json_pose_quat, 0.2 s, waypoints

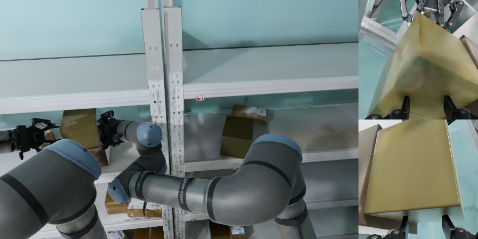R 570 344 161, 57 76 -31, 35 12 93, 48. L 529 489 161, 68 -67 -30, -53 -17 -83, 47. Camera -181 -5 696, 83 4 -55, 3 -100 -2
{"right": {"position": [0.570, 0.344, 0.161], "rotation": [0.125, 0.335, 0.736, 0.574], "gripper": 0.048}, "left": {"position": [0.529, 0.489, 0.161], "rotation": [0.083, -0.492, 0.639, -0.586], "gripper": 0.047}}

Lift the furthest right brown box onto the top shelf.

{"right": {"position": [0.567, 0.346, 0.176], "rotation": [0.123, 0.334, 0.736, 0.575], "gripper": 0.047}, "left": {"position": [0.529, 0.487, 0.177], "rotation": [0.083, -0.491, 0.639, -0.586], "gripper": 0.046}}
